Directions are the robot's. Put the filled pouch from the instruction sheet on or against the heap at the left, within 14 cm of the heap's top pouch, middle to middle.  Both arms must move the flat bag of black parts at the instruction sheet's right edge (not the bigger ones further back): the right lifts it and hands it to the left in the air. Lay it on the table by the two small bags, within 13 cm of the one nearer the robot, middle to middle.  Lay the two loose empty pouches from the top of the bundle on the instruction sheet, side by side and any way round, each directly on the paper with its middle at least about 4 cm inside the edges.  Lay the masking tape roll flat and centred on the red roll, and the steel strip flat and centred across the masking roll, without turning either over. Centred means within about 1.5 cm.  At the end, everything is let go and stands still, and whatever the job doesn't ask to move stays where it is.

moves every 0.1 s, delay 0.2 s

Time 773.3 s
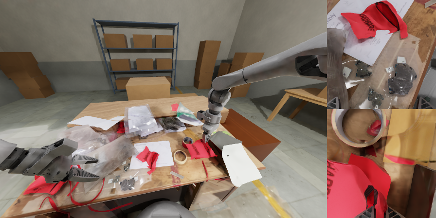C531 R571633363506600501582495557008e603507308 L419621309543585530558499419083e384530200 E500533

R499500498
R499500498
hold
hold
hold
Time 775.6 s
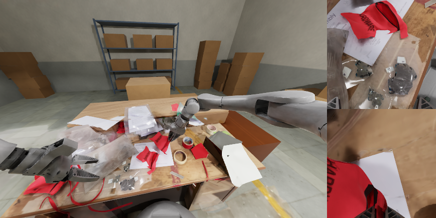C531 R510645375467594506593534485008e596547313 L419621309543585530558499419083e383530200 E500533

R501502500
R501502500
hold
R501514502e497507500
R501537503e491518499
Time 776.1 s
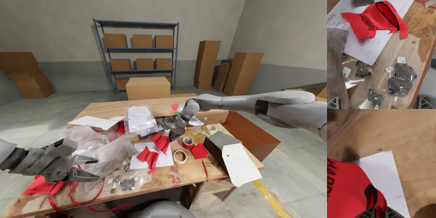C531 R510646375467594506593533485007e596548313 L419621309543585530558499419083e383530200 E500533

R500545499e489521499
R500528494e494512499
R499509496
R499502498
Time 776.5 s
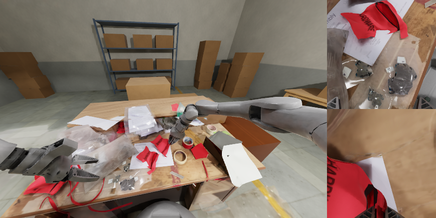C531 R511657376467594507593533484007e593552313 L419621309543585530558499419083e383530200 E500533

R499502498
R499502498
R500501498
hold
hold
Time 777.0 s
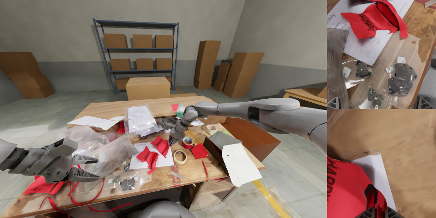C531 R511658376467594507593533484007e593553313 L419621309543585530558499419083e383530200 E500533

hold
R500500500500500500527
R500500500500500500527
R500500500500500500517
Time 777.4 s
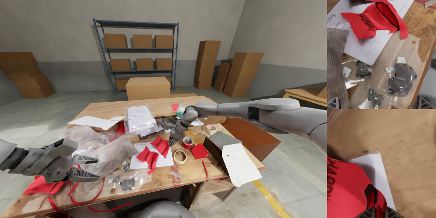C531 R511658375467594506593533485012e593553313 L419621309543585530558499419083e383530200 E500533

hold
hold
hold
hold
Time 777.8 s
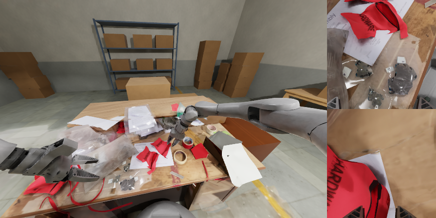C531 R511658375467594506593533485032e594553312 L419621309543585530558499419083e383530200 E500533

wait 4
R503486500e506493499
R509460497e518480497
R511450497e521476495
R506467503e513485497
R503489503
R500497501
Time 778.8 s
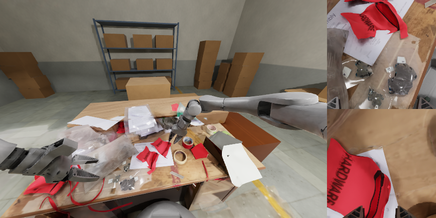C531 R513647374468594506593533485032e598548312 L419621309543585530558499419083e383530200 E500533

R500497501
R499497501
R499498501
hold
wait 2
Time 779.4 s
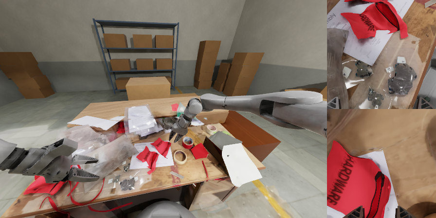C531 R514645374467594506593533485032e599546312 L419621309543585530558499419083e383530200 E500533

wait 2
R499500499501498500500e500498500
R496502495504492497500e499493502
R494506489508483494500e498487505
R490506483511476493500e497479506
R492507477512471491500e497473507
R495506472512468490500e496468507
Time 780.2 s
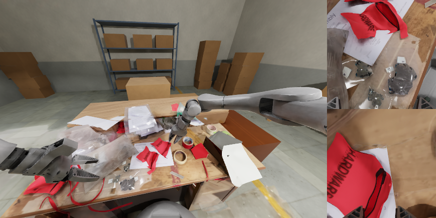C531 R513647371472595509596528501032e598543313 L419621309543585530558499419083e383530200 E500533

R500506468511466490500e496466506
R508505465509466491500e497465504
R514505464506469491500e498466502
R518504467504474492500e498469501
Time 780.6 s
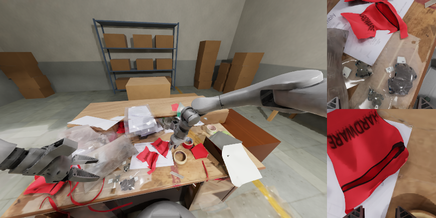C531 R513652361479597513590514541032e597533315 L419621309543585530558499419083e383530200 E500533

R517503473502480494500e498475500
R511501484501487497500e499484499
R503499495501494499500e500493500
hold
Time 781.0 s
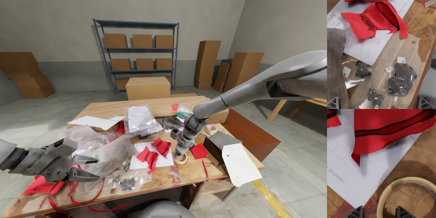C531 R521654347486598512569501573032e596521315 L419621309543585530558499419083e384530200 E500533

hold
hold
hold
R500513502e497508502
R500536505e492524506
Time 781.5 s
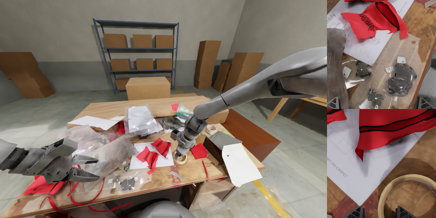C531 R522654346486598512566501575032e596521315 L419621309543585530558499419083e384530200 E500533

R500544502e490530506
R500528496e494519504
R500510495
R500503498
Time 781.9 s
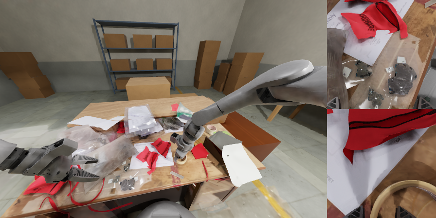C531 R522665348486598513566500575032e594526317 L419621309543585530558499419083e384530200 E500533

R500502498
R500502498
R500502498
R500502498
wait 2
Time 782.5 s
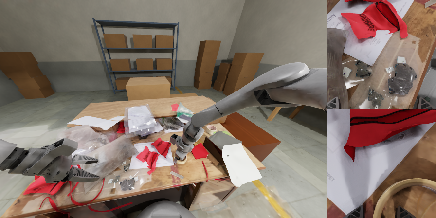C531 R521666348486598512566500575032e593528317 L419621309543585530558499419083e384530200 E500533

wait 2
R500500500500500500494
R500500500500500500494
R500500500500500500488
R500500500500500500488
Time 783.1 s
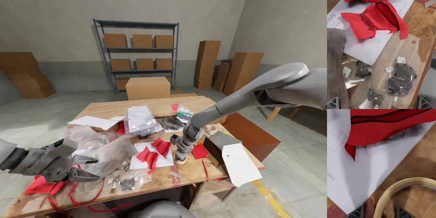C531 R521666347486598512566500575029e593528317 L419621309543585530558499419083e384530200 E500533

R500500500500500500488
R500500500500500500491
R500500500500500500493
R500500500500500500495
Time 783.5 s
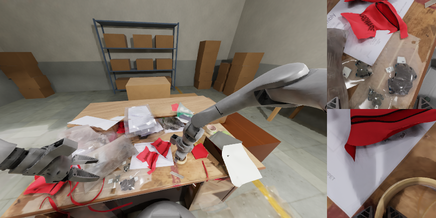C531 R521666347486598512566500575011e593528317 L419621309543585530558499419083e384530200 E500533

R500500500500500500495
R500500500500500500495
R500500500500500500504
hold
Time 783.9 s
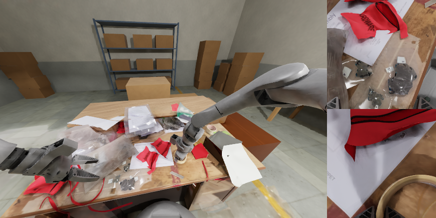C531 R521666347486598512566500575008e593528317 L419621309543585530558499419083e384530200 E500533

hold
hold
R499479500e503487498
R497442496e509462493
R496430496e510455491
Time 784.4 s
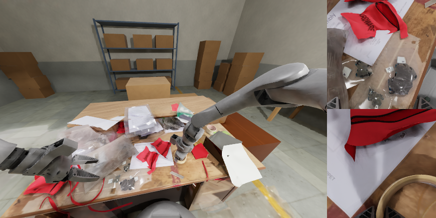C531 R521665347486598512566501575008e594526317 L419621309543585530558499419083e384530200 E500533

R498456501e506472493
R501485502
R500496501
R500498500
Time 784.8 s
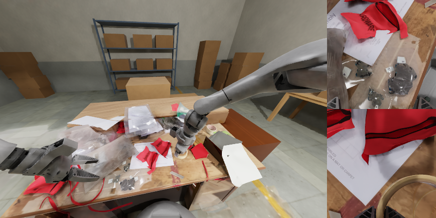C531 R520648345485598512566500575008e596516315 L419621309543585530558499419083e384530200 E500533

R500498500
R500498500
R500498501
hold
hold
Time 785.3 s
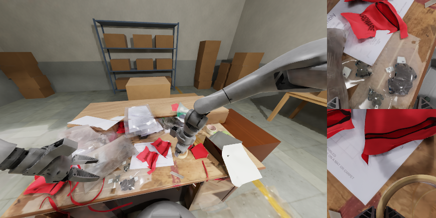C531 R520647345486598512566500575008e596515315 L419621309543585530558499419083e384530200 E500533

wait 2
R498500503e500503501
R494499512501502501500e500511502
R492500522501504501500e501523502
R494501530501505501500e501533502
R502503535501508501500e503540500
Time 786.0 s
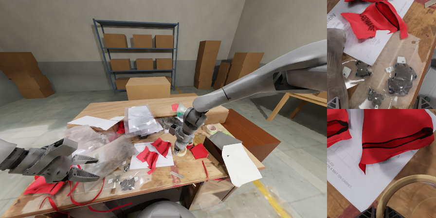C531 R518645350485598514567500574008e596518315 L419621309543585530558499419083e383530200 E500533

R514506538500511501500e504543497
R527509537499513500500e505544495
R540513532497514499500e505543492
R548518524496514498500e505539491
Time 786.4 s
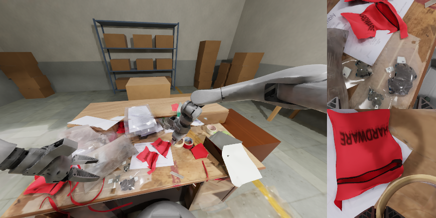C531 R516643364483597518574500567008e597530315 L419621309543585530558499419083e383530200 E500533

R551521515496513497500e505533490
R544519506496510497500e504525491
R530515500496506498500e502516494
R514510498498503499500e501508497
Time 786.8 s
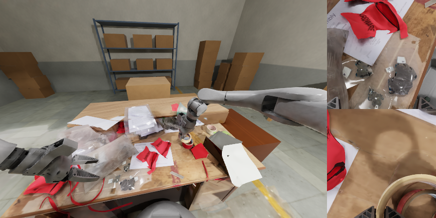C531 R533645378488598518586500551008e599545312 L419621309543585530558499419083e383530200 E500533

R505505498
R502503499
R500502500
R500502500
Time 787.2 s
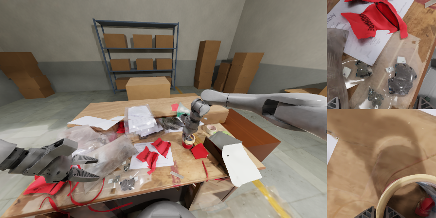C531 R539648378491598517588500548008e599548311 L419621309543585530558499419083e383530200 E500533

R500502500
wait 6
R499505501e498502501
R499514503e495507501
R498517502e494508501
R498510499e496505501
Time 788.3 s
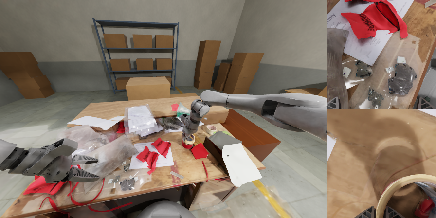C531 R539649379491598517588500547008e599549311 L419621309543585530558499419083e383530200 E500533

R499503499
hold
hold
hold
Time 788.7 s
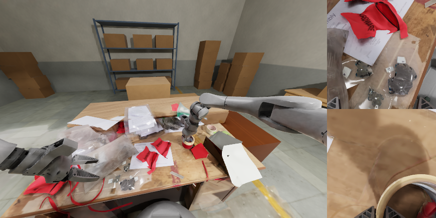C531 R539653379491598517588500547008e598551311 L419621309543585530558499419083e383530200 E500533

R499501499500499500518
R500501499500499500518
R500500499500500500513
hold
hold
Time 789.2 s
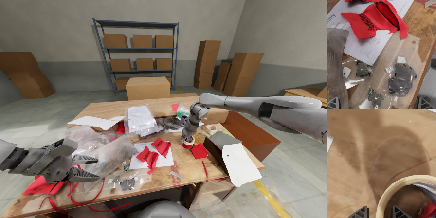C531 R538653379491598517588500548023e598551311 L419621309543585530558499419083e383530200 E500533

hold
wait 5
R499489500e500495502
R499469499e503485503
R500461501e504481503
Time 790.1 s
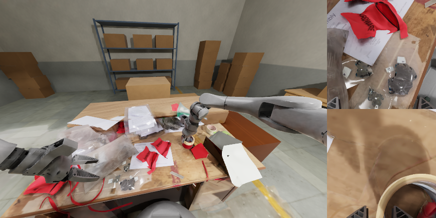C531 R538653379491598517588500548025e598550311 L419621309543585530558499419083e383530200 E500533

R501475504e502488502
R501491504
R501497502
R500497501
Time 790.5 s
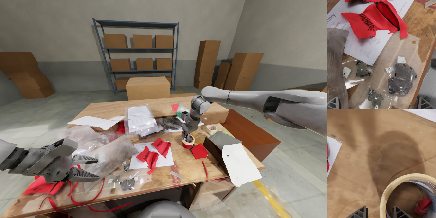C531 R538643378491598517588500547025e599546311 L419621309543585530558499419083e383530200 E500533

R500497502
R500498502
hold
hold
hold
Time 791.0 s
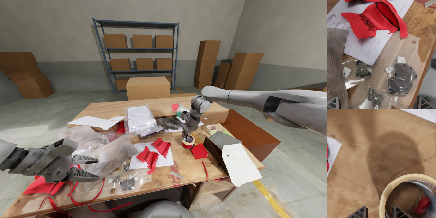C531 R538643378491598517588500548025e599546311 L419621309543585530558499419083e383530200 E500533

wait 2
R494500499500498500500e497498502
R479502494500495500500e493495506
R459505485500490501500e487491510
R441506476500486502500e482486513
R435509467500482501500e477481516
R436512457500479500500e473475517
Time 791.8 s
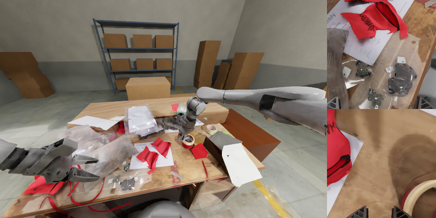C531 R531644375489598515585501553025e597544313 L419621309543585530558499419083e383530200 E500533

R445515449500478499500e471470516
R461518445500478497500e471466514
R481520444499479496500e470463512
R501521447498481494500e471462508
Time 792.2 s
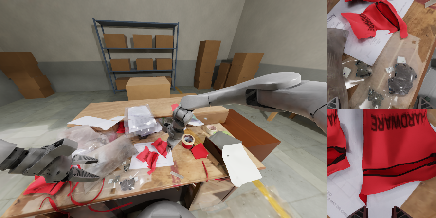C531 R509651356486599509568503574025e587535319 L419621309543585530558499419083e383530200 E500533

R517518455498483493500e473463505
R527515464498486493500e475465502
R531511473498490494500e479470500
R527506483499493495500e484477499
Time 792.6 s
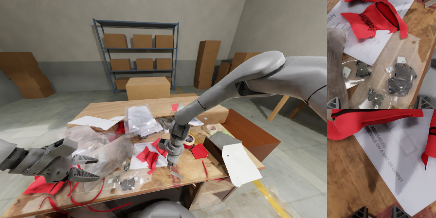C531 R510661333493600502546501589025e576521322 L419621309543585530558499419083e384530200 E500533

R517502491499496497500e490486499
R507500497e495494500
R502500500
hold
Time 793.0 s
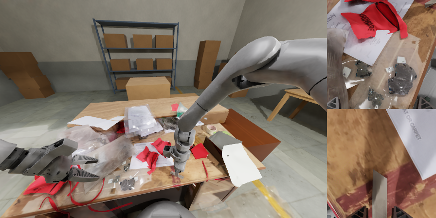C531 R521664325500600499537501593025e570512322 L419621309543585530558499419083e384530200 E500533

hold
hold
hold
R500503500
R499504500
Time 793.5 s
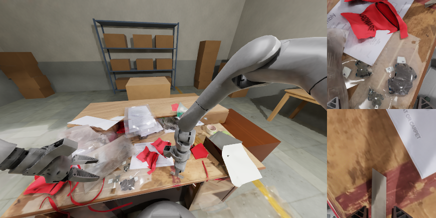C531 R521664325500600499537501593025e570512322 L419621309543585530558499419083e384530200 E500533

R499505500
R499505500
R499504500
R499504499
R499504499
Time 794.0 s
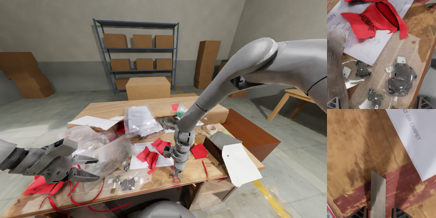C531 R521665326500600499537501593025e570513322 L419621309543585530558499419083e384530200 E500533

R499504500
R500504500
R500504500
R499504500
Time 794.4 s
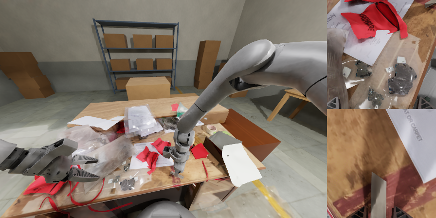C531 R520666326500600499537501593025e569513323 L419621309543585530558499419083e384530200 E500533

R499504500
R499504499
R499504499
R499504500
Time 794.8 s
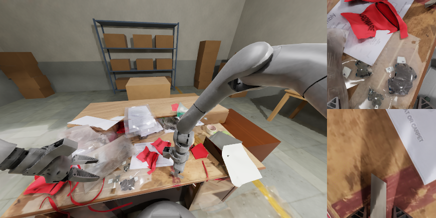C531 R520667326500600499537501593025e569514323 L419621309543585530558499419083e384530200 E500533

R500503500
R500503500
R500503500
R500502500
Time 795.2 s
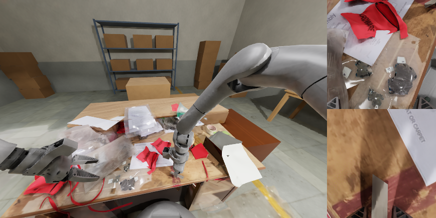C531 R521669323500600499538501592025e569516320 L420622308544585530557499418083e383531199 E500533

R500502500
R500502500
R500503500
R500503500
R500502500
R500502500
R500502500
R500502500
R500503500
R499502500
R498502500 B502499493
R497503501 B502499490
R496503501 B502499488
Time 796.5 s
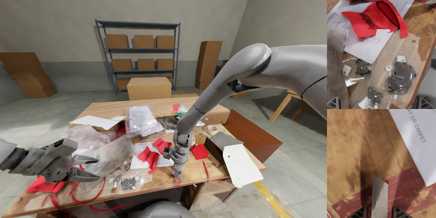C531 R522669323501600499538500593025e570516320 L420622308544585530557499418083e383531199 E500533

R495503501 B502499486
R492505503e497506502 B502499485
R495504501 B502499487
R499502499 B502499491
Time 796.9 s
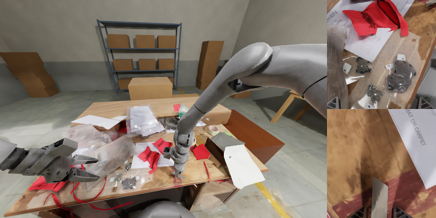C531 R522669323501600499538500592025e570515319 L421622308544585530557499418083e383531200 E500533

R501502498
R502503498
R503503498
R503502498
